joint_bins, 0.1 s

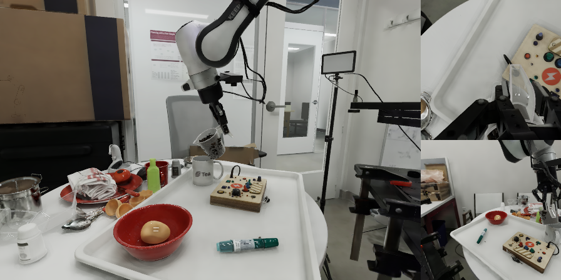R joints -13 36 3 -97 -30 121 -25, 602 -201 217, -23 -37 -90, -57 80 -18, 26. Camera 345 492 322, 40 -90 -19, -91 -41 0

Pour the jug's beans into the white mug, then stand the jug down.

129 133 127 135 122 124 120 1
